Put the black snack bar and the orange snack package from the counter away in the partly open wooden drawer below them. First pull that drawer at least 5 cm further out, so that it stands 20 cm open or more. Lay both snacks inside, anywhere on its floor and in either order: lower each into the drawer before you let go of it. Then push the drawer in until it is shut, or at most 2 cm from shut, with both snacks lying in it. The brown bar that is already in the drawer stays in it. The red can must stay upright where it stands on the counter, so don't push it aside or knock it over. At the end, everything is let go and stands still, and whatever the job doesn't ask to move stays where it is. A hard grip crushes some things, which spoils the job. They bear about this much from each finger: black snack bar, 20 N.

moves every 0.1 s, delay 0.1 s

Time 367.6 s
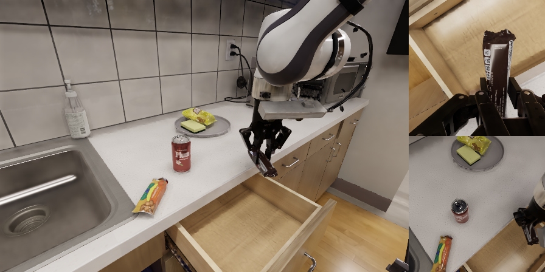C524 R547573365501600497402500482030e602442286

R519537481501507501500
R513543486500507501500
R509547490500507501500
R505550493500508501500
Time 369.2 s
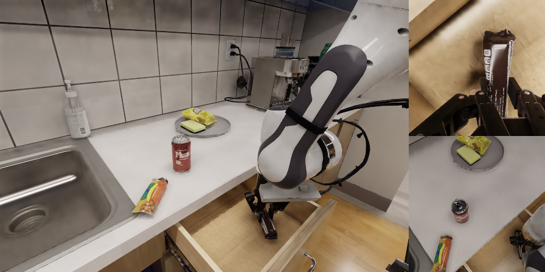C524 R553621360501600498400501491030e587461305

R497507500499501502533
R497501500500501503531
R497499499500501503521
R498499497499501502512
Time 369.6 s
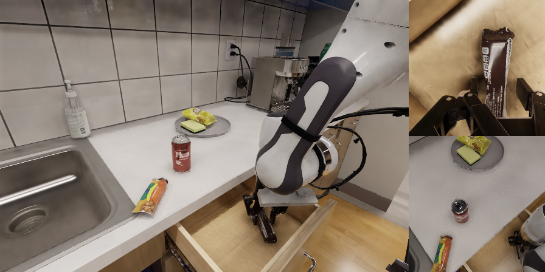C524 R552623361501600498400501490060e586463307

R499499496
R500499497
R501499498
R502499498
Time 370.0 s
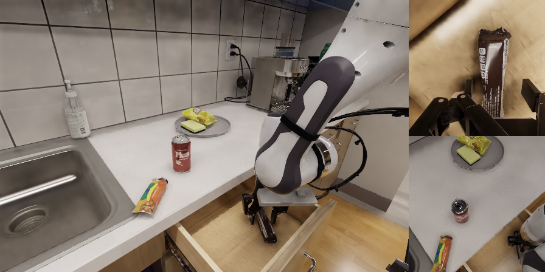C524 R552623360500600497400500491063e586463307

R502499498
R501499498
R501499497
R501499497
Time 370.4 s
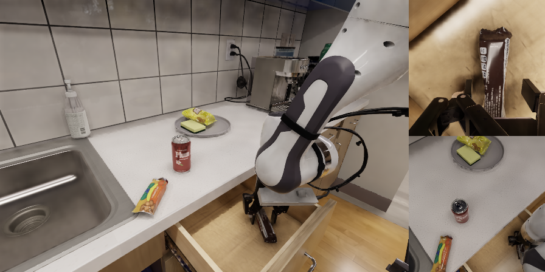C524 R552623360500600497400499491063e586463308

R501499498
R501499498
R501492499
R501485499
R500466499
